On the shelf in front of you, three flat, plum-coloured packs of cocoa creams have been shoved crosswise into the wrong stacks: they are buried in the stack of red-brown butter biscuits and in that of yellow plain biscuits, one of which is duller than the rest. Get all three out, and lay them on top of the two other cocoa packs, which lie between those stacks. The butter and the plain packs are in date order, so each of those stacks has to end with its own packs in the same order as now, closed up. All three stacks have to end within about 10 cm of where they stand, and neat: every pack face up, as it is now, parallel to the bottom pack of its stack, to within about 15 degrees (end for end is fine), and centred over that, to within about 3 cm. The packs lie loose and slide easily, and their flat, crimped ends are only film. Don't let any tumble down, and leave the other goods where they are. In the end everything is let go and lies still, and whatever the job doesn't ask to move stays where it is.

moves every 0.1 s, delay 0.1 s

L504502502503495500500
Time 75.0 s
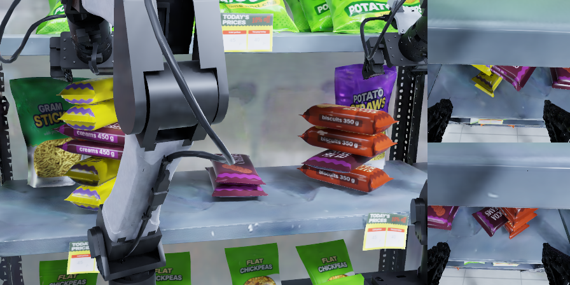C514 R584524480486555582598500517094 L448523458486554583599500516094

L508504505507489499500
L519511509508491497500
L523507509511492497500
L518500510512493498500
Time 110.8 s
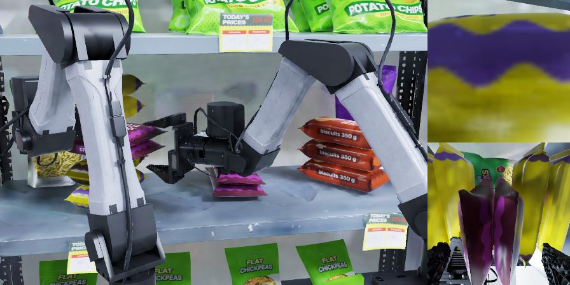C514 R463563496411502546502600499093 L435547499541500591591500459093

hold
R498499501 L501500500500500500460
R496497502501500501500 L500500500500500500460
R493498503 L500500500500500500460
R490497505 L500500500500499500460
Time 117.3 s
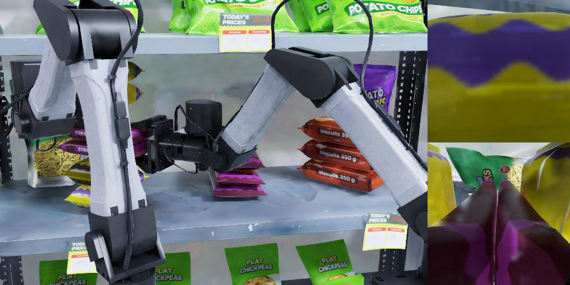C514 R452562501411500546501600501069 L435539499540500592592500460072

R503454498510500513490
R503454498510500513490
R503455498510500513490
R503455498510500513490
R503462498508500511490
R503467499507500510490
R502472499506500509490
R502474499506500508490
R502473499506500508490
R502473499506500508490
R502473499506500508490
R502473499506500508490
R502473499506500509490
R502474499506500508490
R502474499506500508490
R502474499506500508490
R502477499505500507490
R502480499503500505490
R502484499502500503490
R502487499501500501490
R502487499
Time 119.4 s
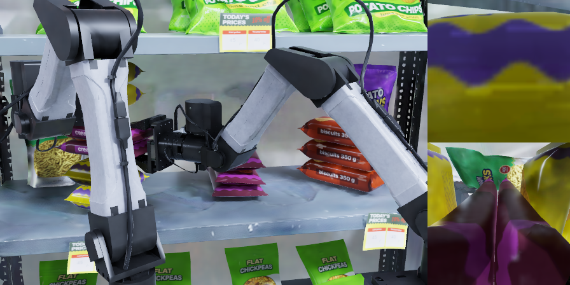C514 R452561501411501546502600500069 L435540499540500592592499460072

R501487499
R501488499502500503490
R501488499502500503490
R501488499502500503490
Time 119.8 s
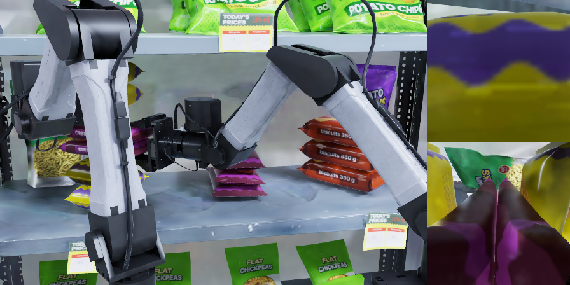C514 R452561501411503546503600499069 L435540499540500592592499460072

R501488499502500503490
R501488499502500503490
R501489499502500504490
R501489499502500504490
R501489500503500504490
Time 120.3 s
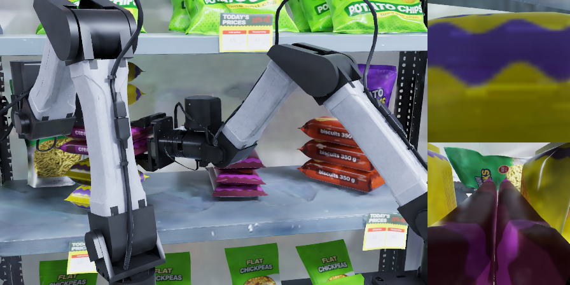C514 R452561501411503546503600499069 L435540499540500592592499460072

R501489499503500504490
R501489499503500504490
R501489500503500504490
R501489500503500504490
R511484499505504507490
R521478498507508511490
R528479498507511511490
R532480498507512511490
R533480500506513510490
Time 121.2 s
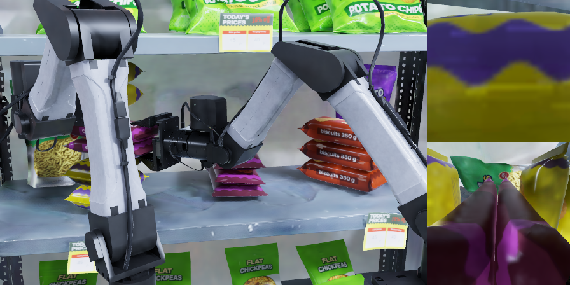C514 R457560501415502552503600500069 L435540499540500592592499460072

R535481500506513510490
R538482501505515509490
R541484503505516509490
R545486506505518509490
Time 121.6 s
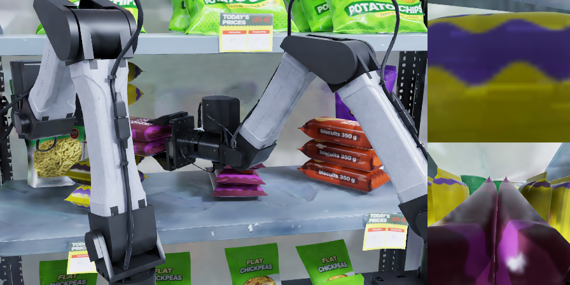C514 R467559501422502563503600500069 L435540499540500592592499460072

R549488510505519509490
R550490510504520508490
R551492509504520507490
R553493510503521507490
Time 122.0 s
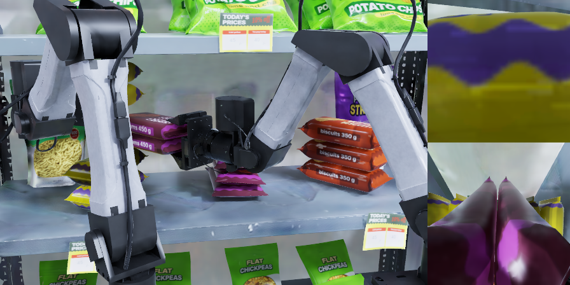C514 R478559501433502574503600500069 L435540499540500592592499460072

R554494510503522507490
R554496510503522506490 L501515499499500499490
R554499509503522506490 L501530498498500498490
R552502508502522505490 L502539498
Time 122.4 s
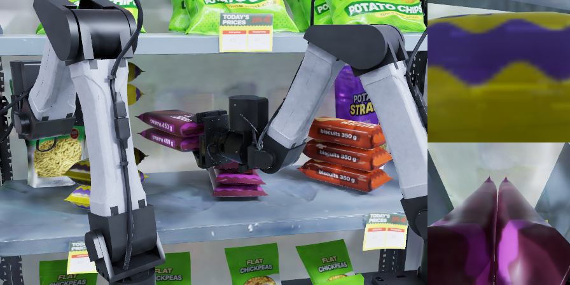C514 R491558503448501586502600500069 L435541500540500592592499460072

R551506508501522504490 L503545496499500499490
R549509507501521503490 L505546494
R548511506500520502490 L505543493
R545513505500520501490 L506539493502500501490
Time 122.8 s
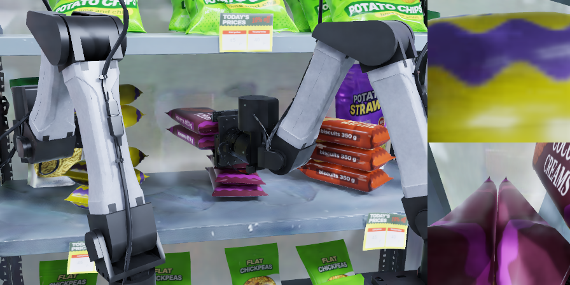C514 R503558504465501594502600500069 L435555500540503591591494460072

R542515504499519501490 L506536493502500500490
R533523500498517499490 L506529492502500500490
R526533496497514497490 L506524492502500500490
R519530499497513498490 L507527491498500498490
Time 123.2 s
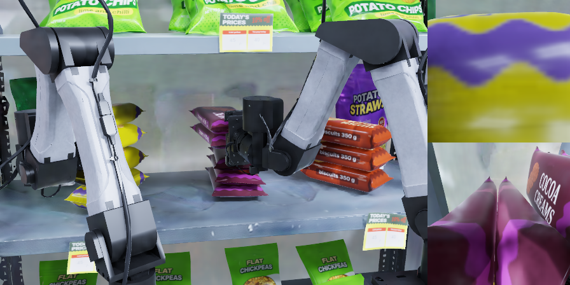C514 R511557506480501598502600500069 L435563500540501592592496460072

R515526502498513499490 L508533490494500495490
R512526502498511499490 L507535490491500492490
R510527503498511498490 L506538491488500490490
R506525505498508499490 L506537490487500490490
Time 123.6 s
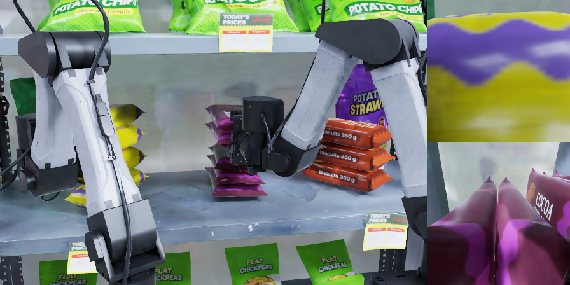C514 R515557506491499600501600501069 L435564500540500592592499460072

R502524506498506499490 L506537490487500490490
R498525505498503498490 L506537490487500490490
R495527505497501498490 L506537491487500490490
R495531504496500496490 L506537491487500490490
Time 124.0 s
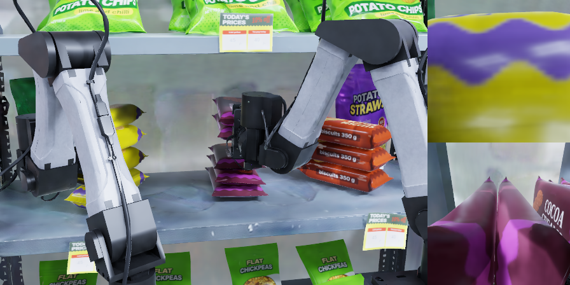C514 R516553507497496600497600504069 L435564500540500592592499460072

R495534504496500495490 L506537491487500490490
R495536503495500495490 L506537491487500490490
R495536503495500495490 L506536491487500489490
R495537503495499494490 L504521495492500494523
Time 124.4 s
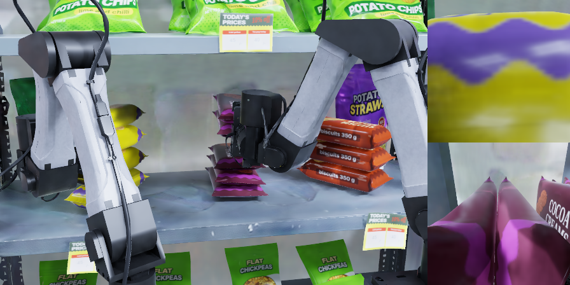C514 R516552507498495600495600505069 L435564500540499592592500460072

R495538503495499494490 L502506498498500499523
R495537503495499494490 L502502499499500500520
R495533502495499494490
R497524501496499496490
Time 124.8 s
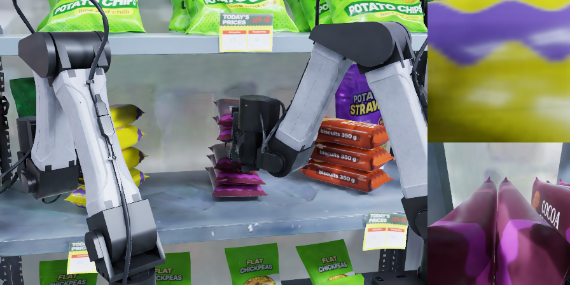C514 R516557507498497600498600503069 L435565499540500592592499460093

R498513500498499498490 L501497492501502501500
R498506500 L501494484502503502500
R499504499 L498494472502504502500
R499503499 L496493464502505502500
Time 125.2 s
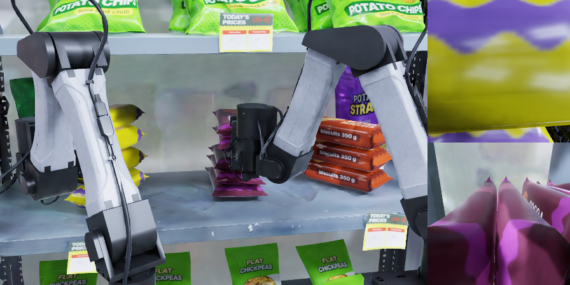C514 R516561508498500600500600500069 L435566496540500592592498460093

R499502499 L493490461502504503500
L493486463503504504500
L495486467503504504500
L500489476503504503500
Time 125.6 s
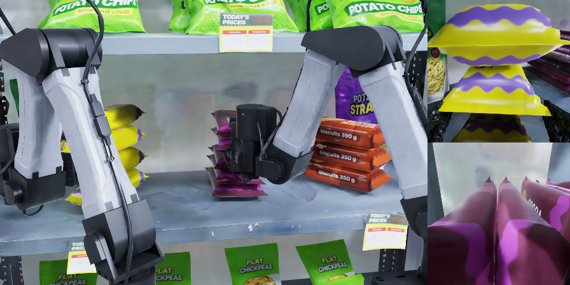C514 R515561507497500600500600500069 L429566485540500592592498460093

L501492480502502503500
L501492483502500502500
L498491483502498502500
L498490487502498502500
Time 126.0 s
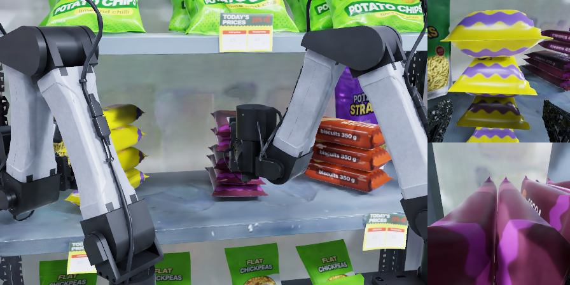C514 R515561507497500600500600500069 L428566480538500592592499462093

L498490489502497502500
L498490491501496502500
L497490491501494502500
L497492492501493501500
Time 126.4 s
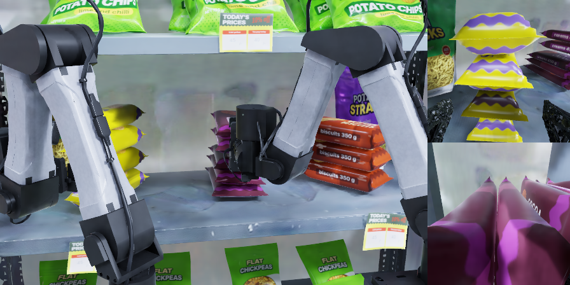C514 R515561507497500600500600500069 L428566477536500593593500464093

L498495493500493500500
L498496495500494499500
L497495497500495500500
L496493498501496501500
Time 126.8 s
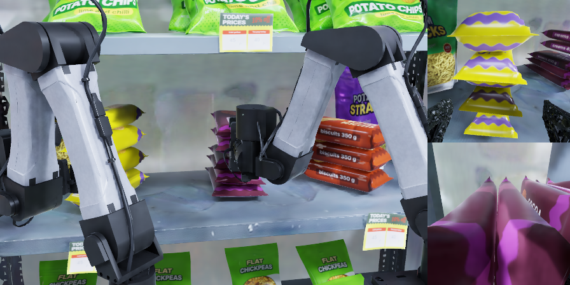C514 R515561507497500600500600500069 L428567476533500594594498467093

L496492498501496501500
L497492498501497501500
L497492498501497501500
L496492498501497501500
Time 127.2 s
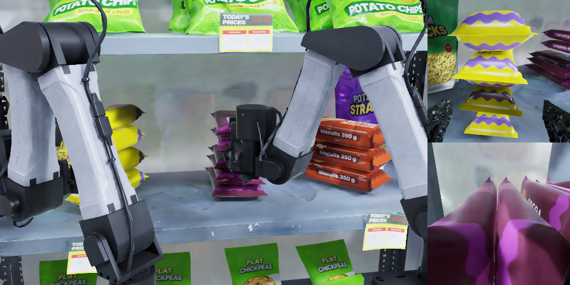C514 R515561507497500600500600500069 L428566476533500595595499467093

L497493499
L498497500
hold
hold
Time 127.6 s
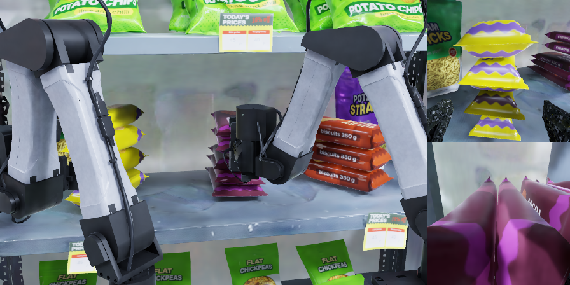C514 R515561507497500600500600500069 L427564476530500595595501470093

hold
hold
hold
hold
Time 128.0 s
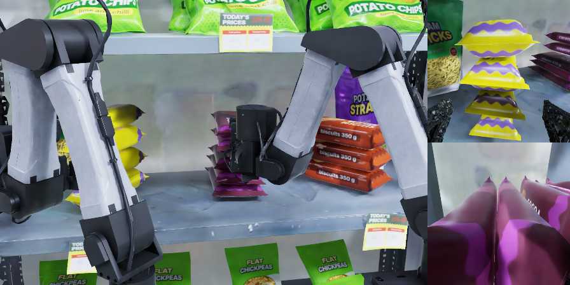C514 R515562507497500600501600500069 L427564476530500595595500470093

hold
R501501500501500501490
R501502500502500503490
R503512498500500501490
R506520496499500500490
R506530497495500494490
R503537499491500489490
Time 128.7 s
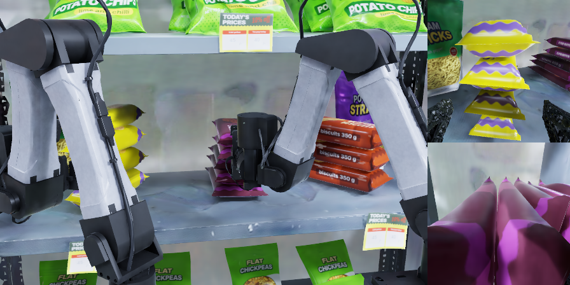C514 R516566506497501600500600499069 L427564476530500595595500470093

R502537500490500486490
R502536500490500486490
R502536500490500486490
R502535500490500486490
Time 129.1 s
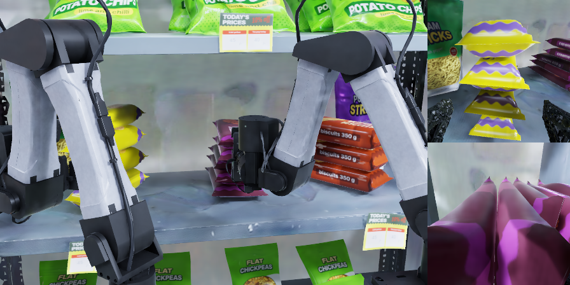C514 R516566506497500600500600500069 L427564476530500595595500470093

R502535500490500486490
R502535500490500486490
R502535500490500486490
R502534500490500486490
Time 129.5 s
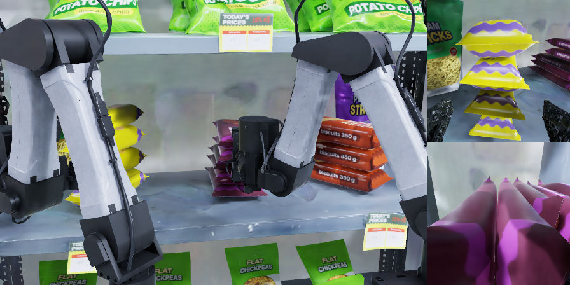C514 R516567506497500600500600500069 L427564476530500595595500470093

R502534500489500486490
R501533500489500487490
R501533499489500487490
R501532499489500487490
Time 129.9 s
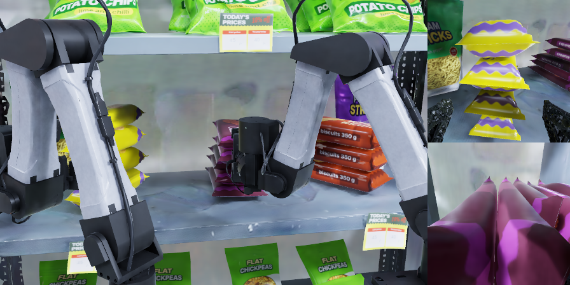C514 R516567506497499600500600501069 L427564476530500595595500470093

R502532499489500487490
R499515500494500494526
R495498502499500500526
R495497499499500500522
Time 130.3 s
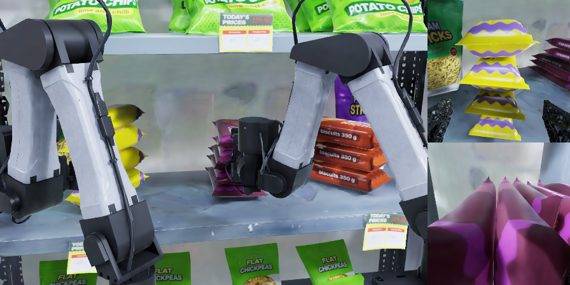C514 R516568507497501600502600499093 L427564476530500595595500470093

R497493496500501502500
R502494489500502502500
R505491483501502502500
R508492477501503502500
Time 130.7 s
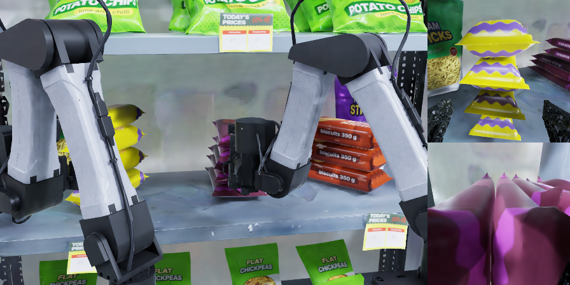C514 R514568506495500600501600500093 L427564476530500595595500470093

R513492472501503502500
R513488469501503503500
R513484468501503504500
R511484470501503504486
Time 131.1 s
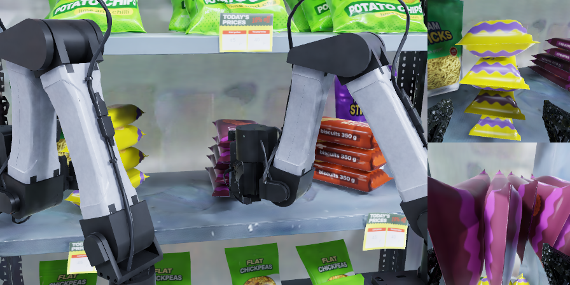C514 R514570497494501600502600499094 L427564476530500595595500470093

R511486474502503504486
R511496481501503502460
R511506487499502499460
R510507496499501499460
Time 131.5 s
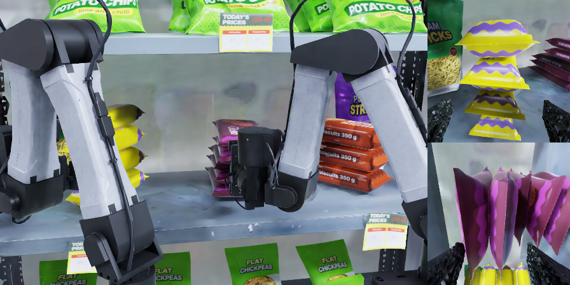C514 R514569491493500600501600500044 L427564476530500595595500470093

R509509502499500498480
R503508510499500498492
R498505516
R497501523
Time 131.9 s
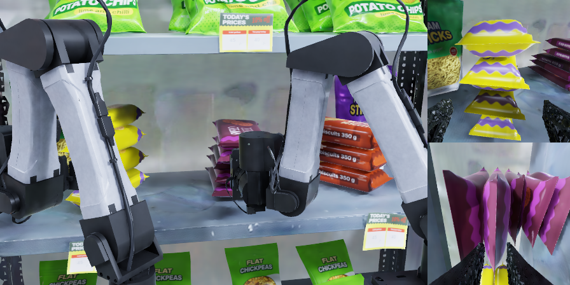C514 R514572492493501600502600499025 L427565476530500595595500470093

R496499527499499499500
R499503526498499497500
R501505526497499496500
R502506527497500496500
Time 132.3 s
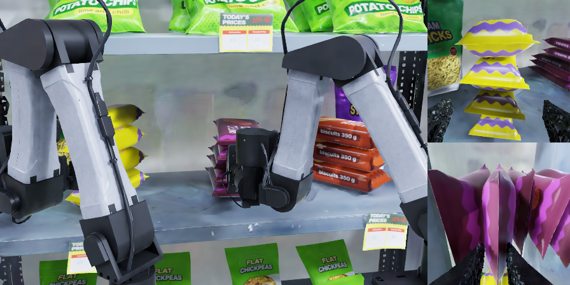C514 R512570500492499600499600501025 L427565476530500595595500470093

R502506527497500496500
R503505526497500496500
R504505524497501496500
R505504521497501496500
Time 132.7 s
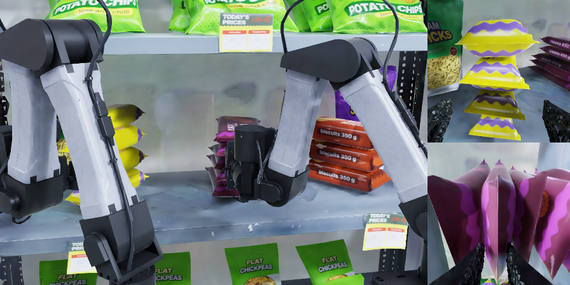C514 R512570507492499600499600501025 L427565476530500595595500470093

R505503518497502497500
R508498505498503498520
R511493494499504499520
R513491484499504499510
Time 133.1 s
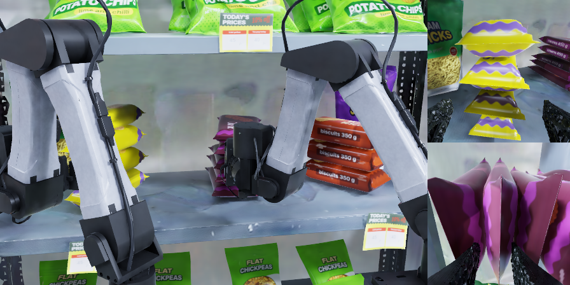C514 R512570509493499600499600501044 L427565476530500595595500470093

R514490476499504499500
R514482468500504500500
R511473467502504502500
R511471470502504503500
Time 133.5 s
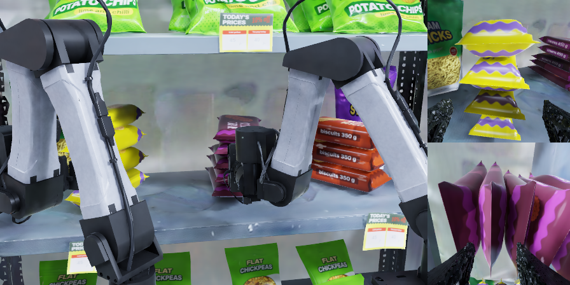C514 R513571502493502600502600498044 L427565476530500595595500470093

R512477475501504501500
R513483478500504499500
R513488481499504497500
R512490485499504497500
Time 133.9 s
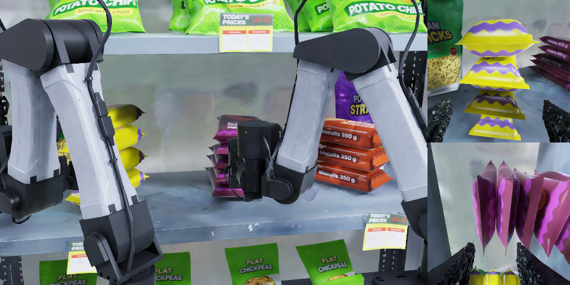C514 R513567495493500600500600500044 L427565476530500595595500470093

R511488486499503497500
R510487485499503497500
R509487486499502498500
R508488489
